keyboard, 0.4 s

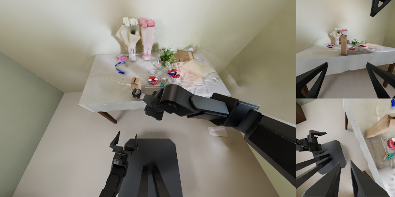R 1 366 151, -41 90 14, 32 0 95, 23. L -119 526 61, 16 -14 98, 99 1 -16, 99. Base. Camera 630, 0 86 50, 100 0 0

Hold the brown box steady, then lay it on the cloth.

B 20 2 -0.2
